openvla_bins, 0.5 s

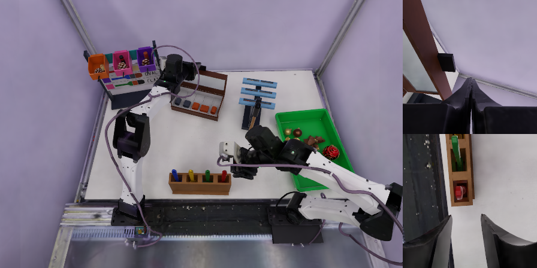R 117 124 814, -66 30 69, 7 -89 46, 38. L -18 -305 1012, 30 -62 72, 9 -74 -67, 0. Camera 973, -3 -48 -88

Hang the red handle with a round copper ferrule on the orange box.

128 128 127 128 127 127 117 128 128 128 128 128 128 0
